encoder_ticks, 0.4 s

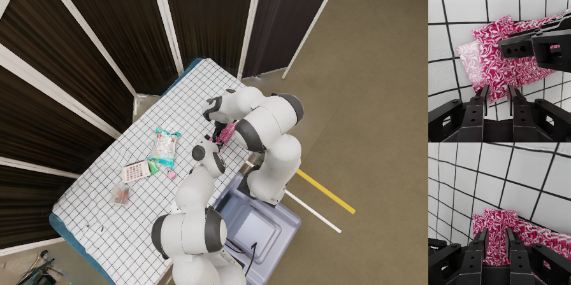R joints -12 14 -13 -147 45 132 -114, 351 -332 30, -5 55 -83, 8 -83 -55, 22. L joints -32 34 -27 -125 -26 171 -59, 298 -288 31, -10 -41 -91, -22 -88 42, 22. Camera 161 -18 1190, 15 -24 -96, -85 -53 0
1909,2204,1899,376,2556,3550,746,22,1680,2431,1738,626,1752,3990,1373,22

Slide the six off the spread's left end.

1907,2215,1902,380,2562,3554,739,22,1691,2438,1729,616,1750,4007,1385,22
